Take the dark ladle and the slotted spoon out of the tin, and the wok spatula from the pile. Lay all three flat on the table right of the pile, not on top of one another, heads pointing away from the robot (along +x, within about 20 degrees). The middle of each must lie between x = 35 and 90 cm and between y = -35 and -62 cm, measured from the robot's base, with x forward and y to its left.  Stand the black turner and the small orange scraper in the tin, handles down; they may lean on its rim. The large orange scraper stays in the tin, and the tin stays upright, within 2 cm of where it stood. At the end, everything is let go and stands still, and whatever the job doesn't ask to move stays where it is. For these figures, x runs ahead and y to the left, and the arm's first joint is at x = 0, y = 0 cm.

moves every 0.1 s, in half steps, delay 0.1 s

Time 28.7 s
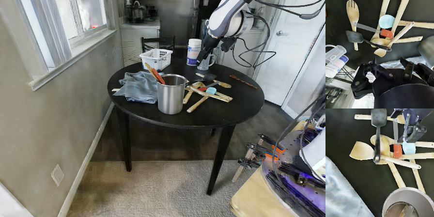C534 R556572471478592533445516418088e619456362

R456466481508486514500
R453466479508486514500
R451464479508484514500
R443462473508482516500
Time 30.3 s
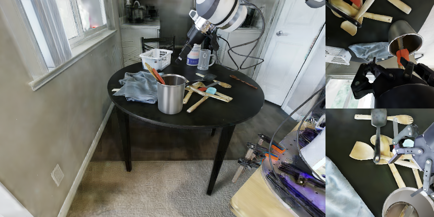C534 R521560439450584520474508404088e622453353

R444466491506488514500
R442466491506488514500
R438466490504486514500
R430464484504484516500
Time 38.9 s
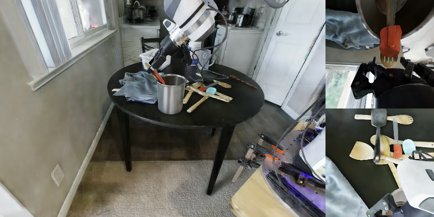C534 R486566422433574508497507400088e607461361

hold
hold
hold
hold
R500500500498500500460
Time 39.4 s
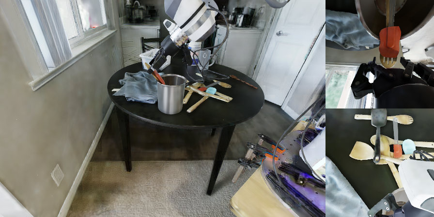C534 R487566422433574507497507400088e607461361

R500500500498500500460
R498500500498500500460
R498500500498500500460
R498500500498500500460
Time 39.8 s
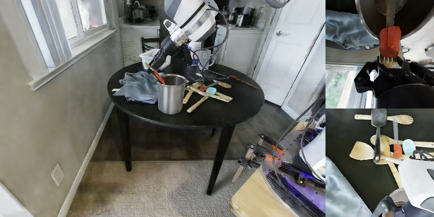C534 R487566422433574508497507400062e607461361

R498500500498500500460
R498500500498500500460
R498500500498500500460
hold
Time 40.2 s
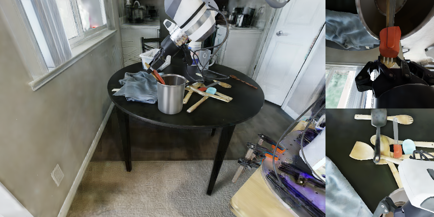C534 R487566422433574507497507400059e607461361

hold
hold
hold
R488484500
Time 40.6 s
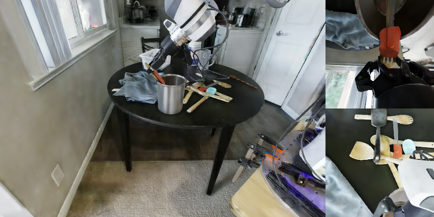C534 R487566422433574507496506400059e607461361

R476468499
R466454499
R460444499
R458438499
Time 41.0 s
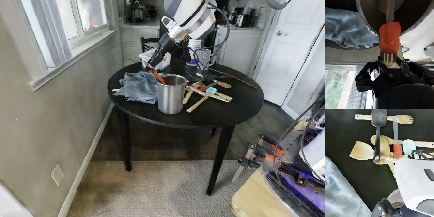C534 R484562421434575506497505400059e607461360

R456436499
R444422499
R434408500
R422394498
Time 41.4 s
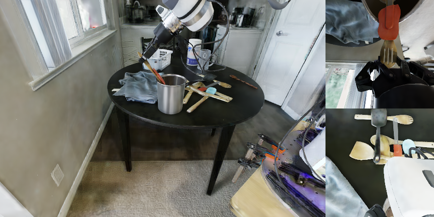C534 R478551421434575506497506400059e607460358

R416386498
R414384498
R412384498
R408386500
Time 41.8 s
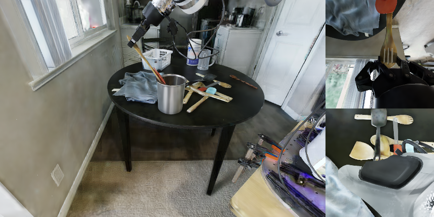C534 R469536420434575506497506400059e606460356

R404390502
R398394505
R392396505
R412432506
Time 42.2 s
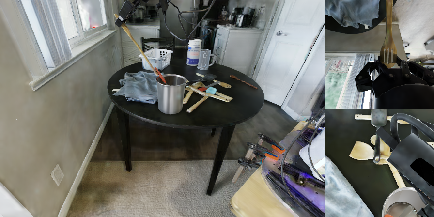C534 R458516419434575506496505400059e603462356

R432466508
R452494507
R464506507
R470506503
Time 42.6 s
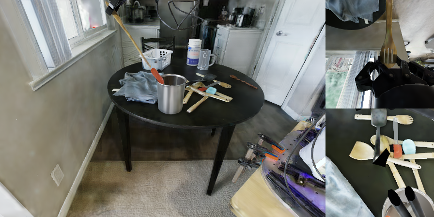C534 R453511420434575507496505400059e600465357

R472502501
R476500499
R484500498
R492500500
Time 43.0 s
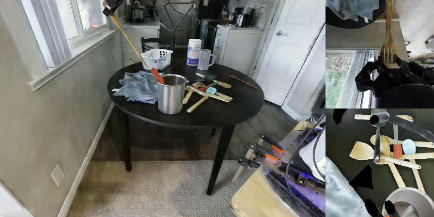C534 R450512420433574507497506400059e597467358

hold
R502498502
R504498500
R504500500
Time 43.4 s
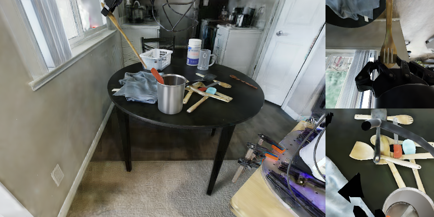C534 R449511420433574507497506400059e596467358

R504500498
R504500498
R504500498
R504500498
R504500498
R504500498
R504500498
R504500498
R504500498
R504500498
R504500498
R504500498
R528492513498504496490
R553482531496508492490
R551482531496508492490
R563484538496510490490
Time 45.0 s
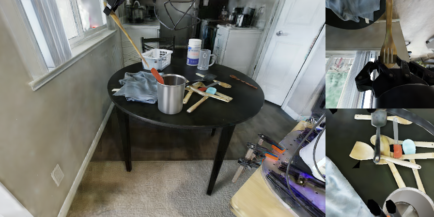C534 R453510423435576508494505400059e598466358

R571492540494510490490
R579498544494512488490
R563500532496510490490
R565510532496510492490
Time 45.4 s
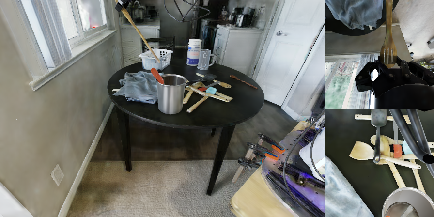C534 R462508429440579509489503401059e602464359

R565522530494510492490
R575532536494512490490
R561528528496508492490
R563530530496508492490
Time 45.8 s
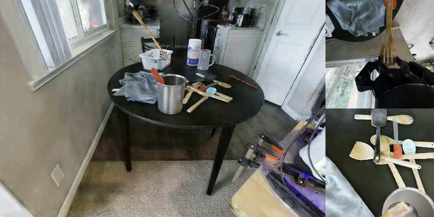C534 R473512436445583510483501401059e606461359

R565534528496508492490
R571540534496510490490
R557532527496508492490
R559532529496508492490
